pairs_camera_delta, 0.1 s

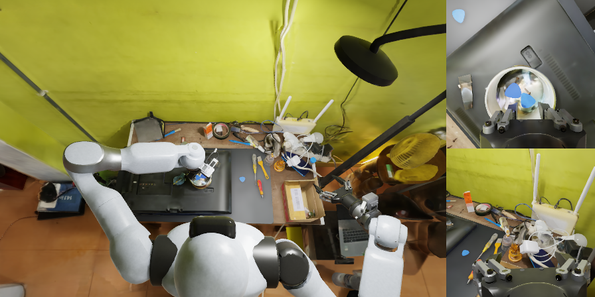R 412 130 995, -33 -45 83, 91 -37 16, 90. L -128 136 1176, -5 38 92, -58 74 -33, 35. Camera 1235, 1 -41 -91

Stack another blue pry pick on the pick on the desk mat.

L: position x=+0 y=+5 z=+8 rotation rx=-0.3 ry=-0.2 rz=-0.1 grip=-1
